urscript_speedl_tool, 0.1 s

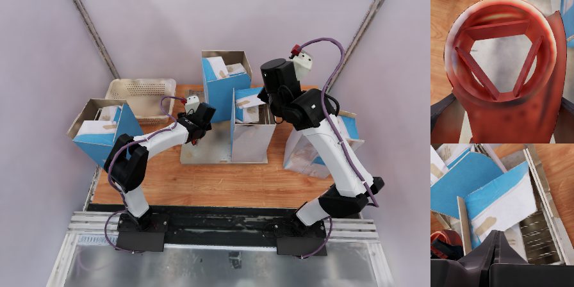R 156 524 506, 11 41 90, 90 35 -27, 0. L -105 824 582, -20 60 78, 96 -3 27, 72. Camera 952, -2 86 51, 100 2 0

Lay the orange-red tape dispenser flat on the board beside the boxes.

speedl(in_tool([0.000, 0.000, 0.000, 0.00, 0.00, 0.00]), a=5) # right
rq_move(255) # right
speedl(in_tool([-0.018, -0.009, 0.006, 0.01, -0.03, 0.03]), a=5) # left
rq_move(167) # left
